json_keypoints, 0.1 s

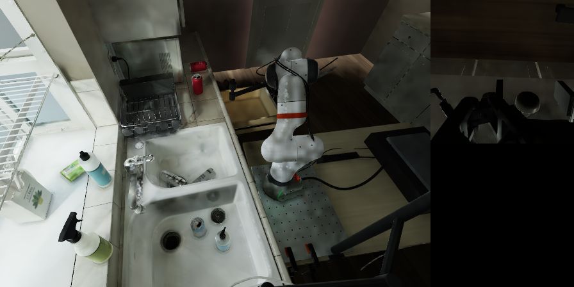R -196 -609 -133, 31 1 -95, -8 100 -2, 62. Camera 398 486 900, -9 -61 -78, -99 15 0
{"arm": {"points": [-232.6, -610.5, -19.1, -192.1, -650.2, -132.5, -199.0, -568.6, -133.9]}}

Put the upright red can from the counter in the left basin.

{"arm": {"points": [-232.1, -608.7, -15.0, -191.7, -647.0, -128.9, -198.2, -565.6, -129.3]}}
